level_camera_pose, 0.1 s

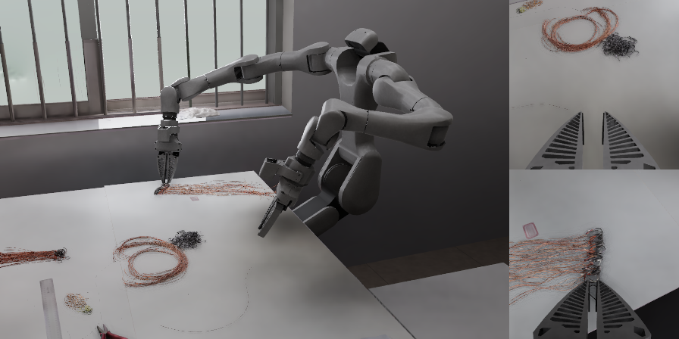R -349 788 2033, -5 93 -36, -99 0 12, 12. L 25 720 1460, -46 89 2, 4 0 100, 33. Camera 809, 0 34 94, 100 0 0
R413697758495593464401500512012 L506680615454589502504500600033

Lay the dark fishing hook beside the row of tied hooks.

R413698758495593464401500512009 L506680615454589502504500600034
